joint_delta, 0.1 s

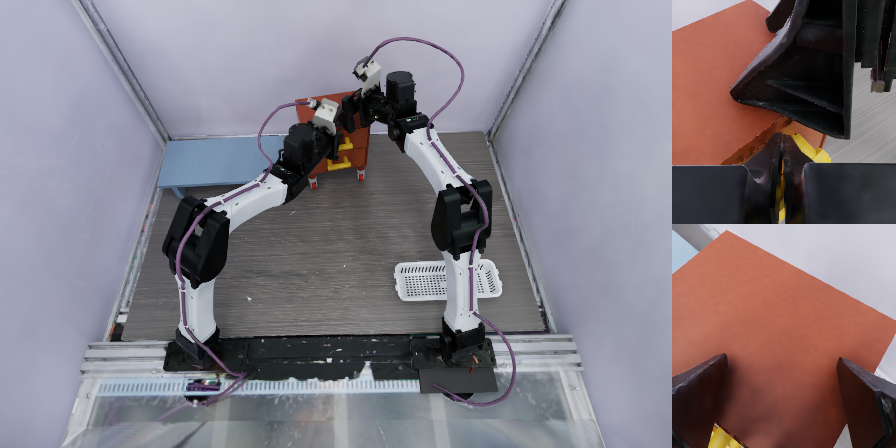R joints 15 125 116 -7 -29 -9, 584 -58 265, 67 70 -24, 72 -69 1, 76. L joints -34 115 87 22 -3 -1, 516 -32 245, 86 -51 -10, -51 -86 1, 2. Camera -164 -24 929, 51 0 -86, -1 -100 -1

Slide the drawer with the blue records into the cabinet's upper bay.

R499504495487499499501 L507510503486501507501
